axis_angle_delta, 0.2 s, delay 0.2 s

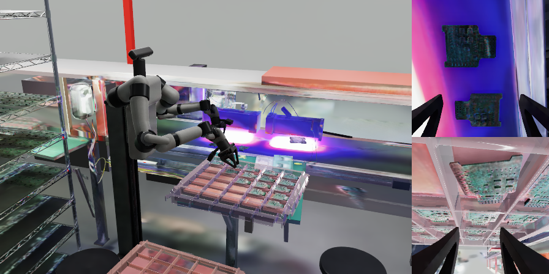R 490 -14 99, 58 -1 -82, 0 100 -1, 42. L 262 441 51, 26 -4 -96, -15 -99 0, 80. Camera 909 -1596 833, -32 88 -34, 94 34 0

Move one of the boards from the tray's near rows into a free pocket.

right position: -0.1 0.5 -1.9; rotation: 0.82 0.20 0.54 0.9; gripper: 4.3
left position: 0.0 0.0 0.0; gripper: 8.1
